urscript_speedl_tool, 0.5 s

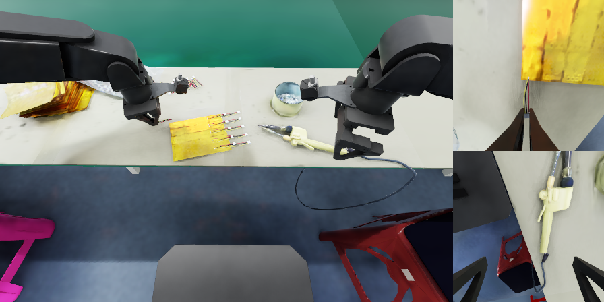R 221 320 225, 0 100 0, 28 0 96, 99. L -181 395 316, 3 100 1, 29 1 -96, 5. Base. Camera 426, 0 86 50, 100 0 0

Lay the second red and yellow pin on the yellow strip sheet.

speedl(in_tool([0.000, 0.000, 0.000, 0.00, 0.00, 0.00]), a=5) # right
rq_move(1) # right
speedl(in_tool([-0.005, 0.006, 0.007, 0.02, 0.01, 0.14]), a=5) # left
rq_move(252) # left
set_base([0.000, 0.000, 0.000])
